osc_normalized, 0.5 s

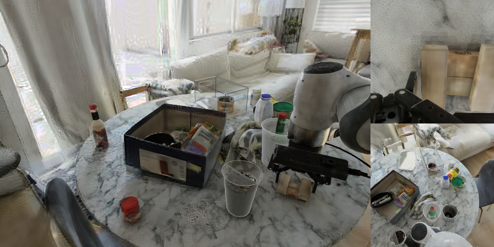R 334 -17 24, 3 -8 -100, 92 40 0, 89. Camera 120 519 491, 71 -53 -46, -62 -79 -3

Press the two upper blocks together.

[0.001, -0.004, 0.002, 0.000, 0.000, 0.000, -1.00]
